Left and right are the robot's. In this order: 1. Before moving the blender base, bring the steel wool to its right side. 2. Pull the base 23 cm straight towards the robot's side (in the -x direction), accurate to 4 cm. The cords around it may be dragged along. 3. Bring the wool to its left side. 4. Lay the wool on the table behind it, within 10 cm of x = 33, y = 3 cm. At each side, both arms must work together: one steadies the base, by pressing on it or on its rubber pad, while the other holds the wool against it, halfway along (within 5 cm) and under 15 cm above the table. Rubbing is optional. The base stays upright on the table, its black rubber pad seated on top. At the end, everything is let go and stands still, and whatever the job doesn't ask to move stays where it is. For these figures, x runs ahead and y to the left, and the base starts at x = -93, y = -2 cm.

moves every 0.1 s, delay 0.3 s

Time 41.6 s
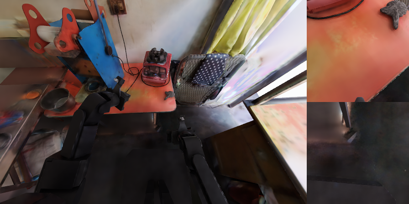C560 R538644282496586550600500509099e571604187 L473608320546564562580500440000e422603222

B521496501
B520497501
B520497501
B520497501
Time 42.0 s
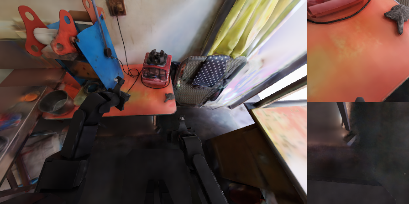C560 R538644282496586550600500509099e571604186 L473608320546564562580500440000e422603222

B520497501
B520497502
B520497501
B520497501
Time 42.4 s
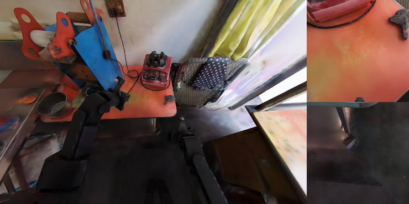C560 R538644282496586550600500509099e571604187 L473608320546564562580500440000e422603222

B520497501
B520497501
B521497502
B521497502
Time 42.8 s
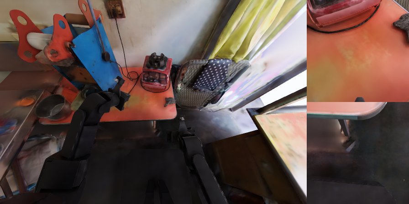C560 R538644282496586550600500509099e571604187 L473608320546564562580500440000e422603222

B521497501
B520497501
B520497501
B520497501
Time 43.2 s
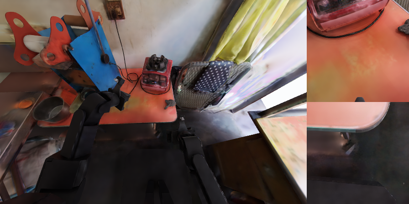C560 R538644282496586550600500509099e571604186 L473608320546564562580500440000e422603222

B520497501
B520497501
B520497501
B520496501
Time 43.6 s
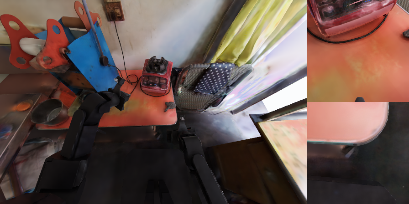C560 R538644282496586550600500509099e571604187 L473608320546564562580500440000e422603222

B520496501
B520497501
B521497502
B521497502
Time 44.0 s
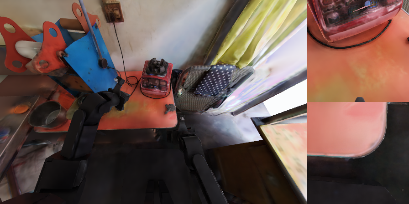C560 R538644282496586550600500509099e571604187 L473608320546564562580500440000e422603222

B521497501
B520497501
B520497501
B520497501
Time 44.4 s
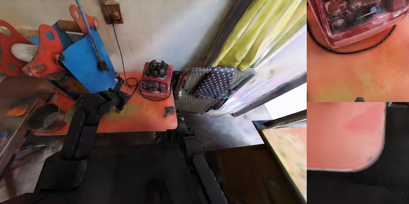C560 R538644282496586550600500509099e571604186 L473608320546564562580500440000e422603222

B520497501
B520497501
B520497501
B520497501
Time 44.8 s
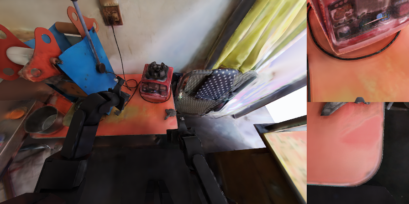C560 R538644282496586550600500509099e571604187 L473608320546564562580500440000e422603222

B520497501
B521497501
B521496502
B521496502
